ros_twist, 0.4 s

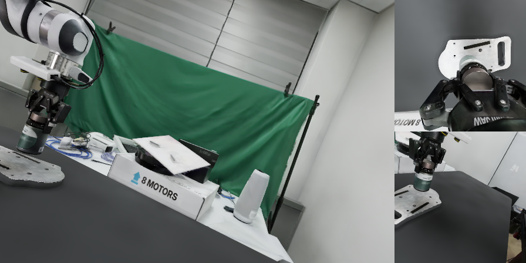R 640 204 146, -1 1 -100, 5 100 1, 63. Camera 82 -362 327, 98 21 -2, 20 -90 38

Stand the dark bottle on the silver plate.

twist: {linear: {x: -0.001, y: 0.002, z: -0.006}, angular: {x: 0.00, y: 0.00, z: 0.00}}
gripper: {position: 0.024}
